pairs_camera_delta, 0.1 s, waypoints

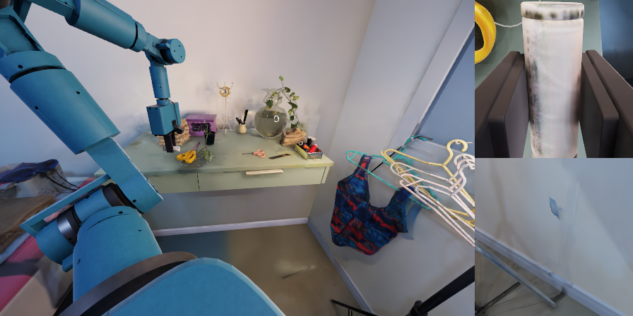R 556 644 223, 68 6 73, 67 33 -66, 72. L -244 -38 596, -1 91 42, -4 42 -91, 18. Base. Head 47 29. Camera 327, 1 -88 -47

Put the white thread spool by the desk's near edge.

R: position x=+0 y=+0 z=+0 | L: position x=+22 y=-9 z=-2 rotation rx=+0.0 ry=-4.2 rz=-2.2 grip=-14 | base forward=+0 left=+0 turn_left=+0.0 | head pan=-0.1 tilt=+0.0
